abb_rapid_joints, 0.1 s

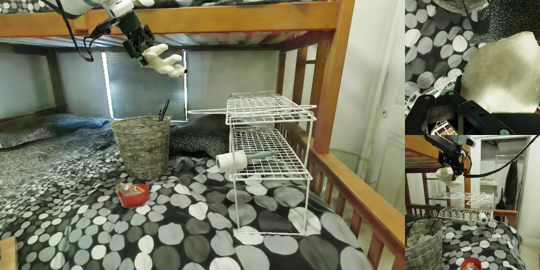R joints 105 0 -75 -100 -19 129 101, 620 300 528, 54 3 -84, 75 44 49, 81. Camera 218 -503 505, 60 74 -30, 78 -63 0
MoveAbsJ [104.9,0.4,-75.0,-100.1,-18.5,129.1,101.0], vmax, fine, tool0;
g_MoveTo 81.1;

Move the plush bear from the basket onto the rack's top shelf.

MoveAbsJ [100.2,5.6,-75.7,-98.8,-12.9,130.2,86.8], vmax, fine, tool0;
g_MoveTo 41.6;
